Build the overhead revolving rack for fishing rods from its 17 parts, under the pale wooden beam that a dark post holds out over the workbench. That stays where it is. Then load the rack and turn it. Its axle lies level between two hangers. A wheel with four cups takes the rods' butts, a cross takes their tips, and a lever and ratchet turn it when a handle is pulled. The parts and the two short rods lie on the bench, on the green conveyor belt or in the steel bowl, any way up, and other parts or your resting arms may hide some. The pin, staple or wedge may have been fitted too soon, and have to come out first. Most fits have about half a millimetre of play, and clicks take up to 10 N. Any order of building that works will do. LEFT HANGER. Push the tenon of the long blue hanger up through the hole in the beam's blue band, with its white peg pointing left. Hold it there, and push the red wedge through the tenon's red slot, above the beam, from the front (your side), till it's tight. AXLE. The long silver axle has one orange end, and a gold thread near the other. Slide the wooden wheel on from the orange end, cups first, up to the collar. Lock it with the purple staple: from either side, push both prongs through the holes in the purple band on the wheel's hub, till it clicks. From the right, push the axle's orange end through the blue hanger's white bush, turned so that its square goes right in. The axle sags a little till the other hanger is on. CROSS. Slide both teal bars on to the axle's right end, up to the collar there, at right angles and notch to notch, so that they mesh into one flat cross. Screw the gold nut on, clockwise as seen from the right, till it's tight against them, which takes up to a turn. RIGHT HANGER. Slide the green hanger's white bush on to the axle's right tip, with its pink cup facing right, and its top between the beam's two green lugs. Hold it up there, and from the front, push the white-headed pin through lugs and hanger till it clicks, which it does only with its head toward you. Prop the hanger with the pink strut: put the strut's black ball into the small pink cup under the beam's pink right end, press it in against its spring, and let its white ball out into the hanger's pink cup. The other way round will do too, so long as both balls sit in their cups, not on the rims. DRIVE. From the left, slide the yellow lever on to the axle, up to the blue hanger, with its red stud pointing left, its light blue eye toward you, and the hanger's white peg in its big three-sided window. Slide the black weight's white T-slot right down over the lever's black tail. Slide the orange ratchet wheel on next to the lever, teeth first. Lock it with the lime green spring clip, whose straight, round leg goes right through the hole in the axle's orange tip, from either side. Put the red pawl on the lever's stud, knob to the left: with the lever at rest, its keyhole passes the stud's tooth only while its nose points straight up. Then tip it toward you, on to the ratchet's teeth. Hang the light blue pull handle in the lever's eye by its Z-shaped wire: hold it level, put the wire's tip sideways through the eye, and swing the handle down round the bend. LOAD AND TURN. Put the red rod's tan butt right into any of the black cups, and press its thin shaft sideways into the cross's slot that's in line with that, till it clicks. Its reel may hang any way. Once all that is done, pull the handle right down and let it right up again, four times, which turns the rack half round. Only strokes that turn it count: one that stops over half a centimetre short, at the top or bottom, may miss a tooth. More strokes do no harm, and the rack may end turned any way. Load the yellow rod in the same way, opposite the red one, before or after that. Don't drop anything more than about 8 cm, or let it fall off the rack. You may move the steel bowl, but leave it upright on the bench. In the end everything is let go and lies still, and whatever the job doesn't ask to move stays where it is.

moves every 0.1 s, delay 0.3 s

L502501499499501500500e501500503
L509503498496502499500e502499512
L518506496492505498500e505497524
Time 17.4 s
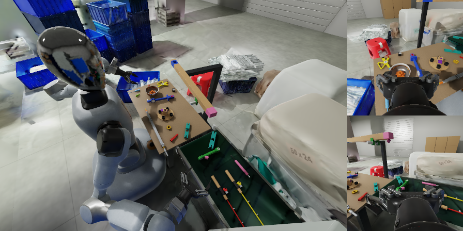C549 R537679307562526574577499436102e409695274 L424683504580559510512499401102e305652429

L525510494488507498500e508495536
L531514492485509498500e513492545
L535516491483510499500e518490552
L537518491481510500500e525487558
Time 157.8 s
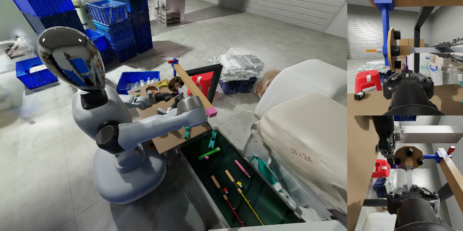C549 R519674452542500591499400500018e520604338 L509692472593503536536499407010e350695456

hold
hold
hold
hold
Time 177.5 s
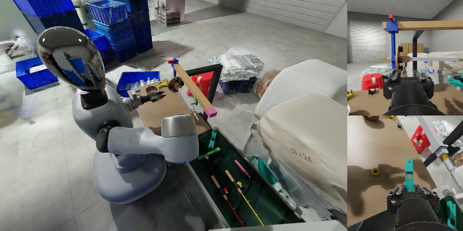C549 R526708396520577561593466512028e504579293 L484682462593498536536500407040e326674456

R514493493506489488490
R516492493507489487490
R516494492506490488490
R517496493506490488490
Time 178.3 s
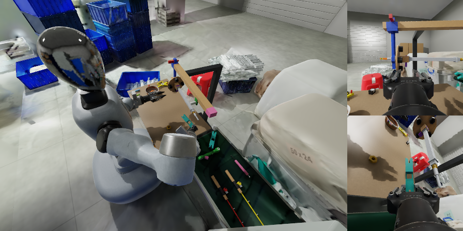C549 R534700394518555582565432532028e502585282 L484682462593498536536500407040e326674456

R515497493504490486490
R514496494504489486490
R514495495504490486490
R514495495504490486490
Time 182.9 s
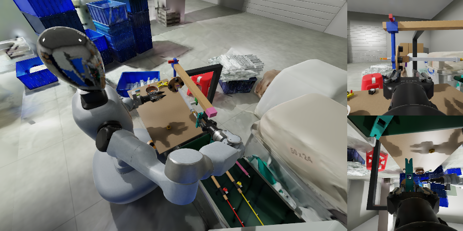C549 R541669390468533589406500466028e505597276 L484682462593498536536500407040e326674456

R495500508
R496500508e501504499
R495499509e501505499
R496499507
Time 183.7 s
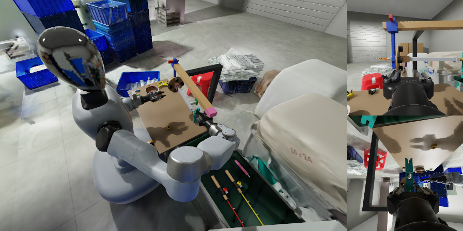C549 R537669398467533589406500465028e506598278 L484682462593498536536500407040e326674456

R497500504
R498500502
hold
hold
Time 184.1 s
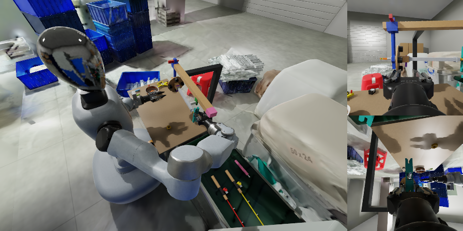C549 R537669399467533589406500465028e507598278 L484682462593498536536500407040e326674456

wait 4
R499500503
R498500506
R497499506
R498499505
R498500505
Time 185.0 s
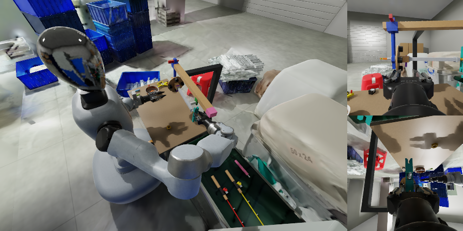C549 R536669400467533589406500465028e507597279 L484682462593498536536500407040e326674456

R498500506
R498500504
R499499502e500505497
Re500505496
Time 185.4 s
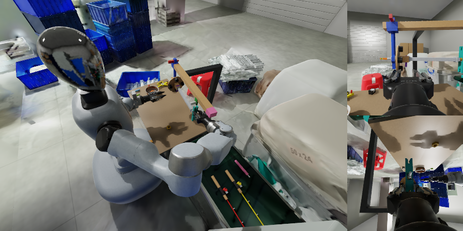C549 R535669403467533588406500465028e507597280 L484682462593498536536500407040e326674456

hold
hold
hold
R500500500
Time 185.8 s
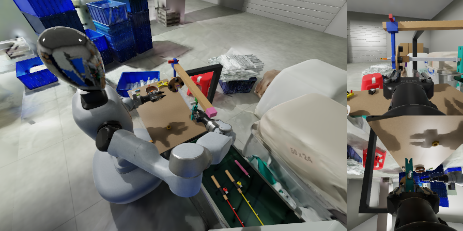C549 R535669404467533588406499465028e508598280 L484682462593498536536500407040e326674456

R499501501
R499500502
R499500503
R499500503
R498500503
R498500504
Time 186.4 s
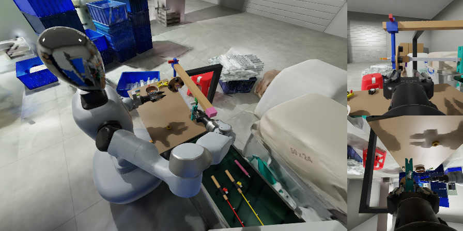C549 R535669404467533588406500465028e508598280 L484682462593498536536500407040e326674456

R498499504
R498499504
R498499505
R497499506
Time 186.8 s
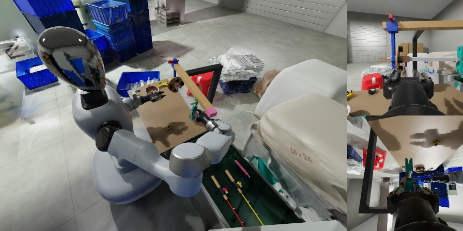C549 R534669405467533589406500465028e508598280 L484682462593498536536500407040e326674456

R497500506
R497500505e502503500
R498500505e502504500
R498499504
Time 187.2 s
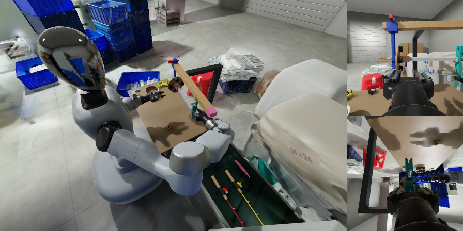C549 R534669406467533589406500465028e508598281 L484682462593498536536500407040e326674456

R499500503
R499500503
R498500503
R498500503
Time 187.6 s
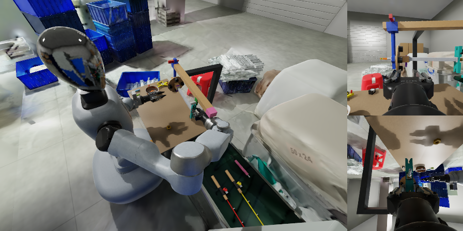C549 R533669408467533588406500465028e509598281 L484682462593498536536500407040e326674456

R498500504
R498499504
R498499503
R498498503
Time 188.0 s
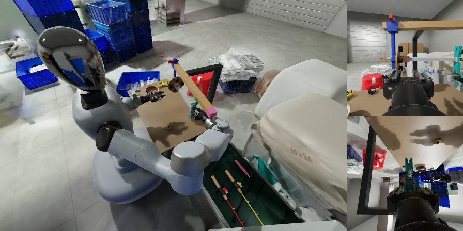C549 R533669408467533589406500466028e509599281 L484682462593498536536500407040e326674456

R498498503
R498498503
R498498503
R498498503
R498498503
R498498503500499500516
R498498503500499500516
R498498503500500500515
R500500500500500500505
hold
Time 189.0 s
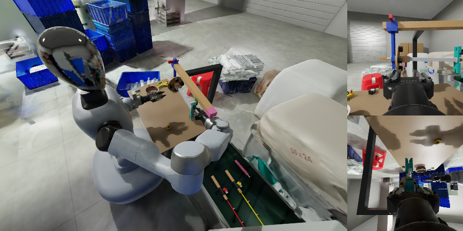C549 R533669409467533588406500465034e509598282 L484682462593498536536500407040e326674456

hold
hold
R501500497
R502500493
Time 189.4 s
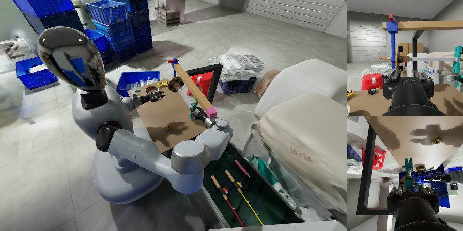C549 R533669409467533588406500465043e509598282 L484682462593498536536500407040e326674456

R504500491
R506500490
R506500490
R506500489
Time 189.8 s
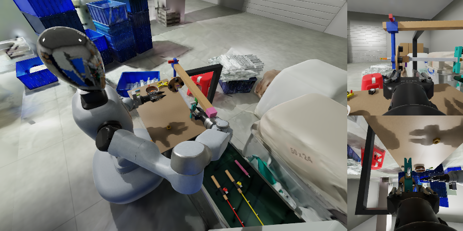C549 R532669408466533588407499464043e509598281 L484682462593498536536500407040e326674456

R510499479
R514498469
R517498467
R513499478
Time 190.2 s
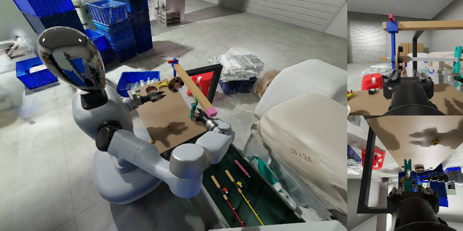C549 R534668404466533588407499464043e508599279 L484682462593498536536500407040e326674456

R510499483
R508499482
R509500482
R508501485
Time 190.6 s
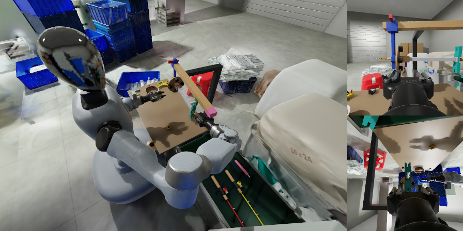C549 R538667394466533588407499464043e505601274 L484682462593498536536500407040e326674456

R507500488
R506500490
R505500491
R504501492
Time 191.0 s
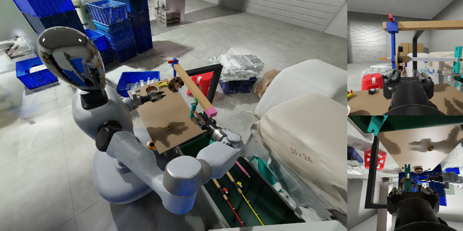C549 R540667389466533588407499464043e504602271 L484682462593498536536500407040e326674456

R504501492
R504501492
R504501492
R504501495
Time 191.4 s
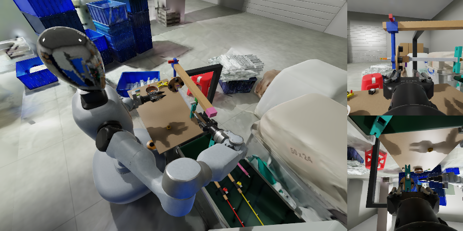C549 R541667386466533588407500464043e503602270 L484682462593498536536500407040e326674456

R503501497
R502501498
R501501498
R501501498
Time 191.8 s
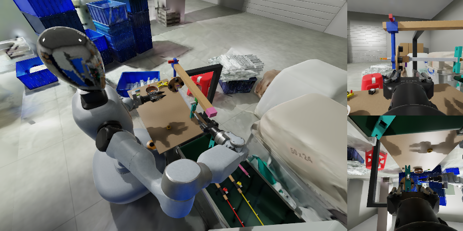C549 R542667384466533588407500464043e503603270 L484682462593498536536500407040e326674456

R501501498
hold
hold
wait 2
R505508495494505500500
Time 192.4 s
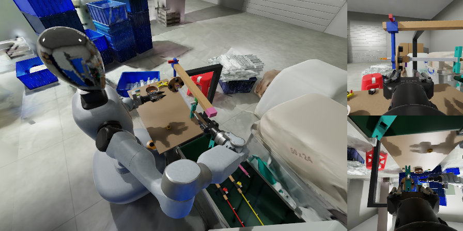C549 R542667384467533588406500465043e502602269 L484682462593498536536500407040e326674456

R511516490488510501500
R512517489486511501500
R512517488486511500500
R511517488486511500500
R511517488486511500500
R511518489485511500500
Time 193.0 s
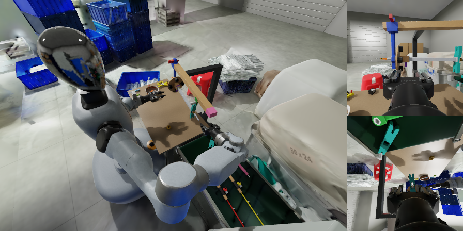C549 R547674380478548585403493479043e499600267 L484682462593498536536500407040e326674456

R511518489485511500500
R511518489485510500500
R511519489485511501500
R511519489485511501500
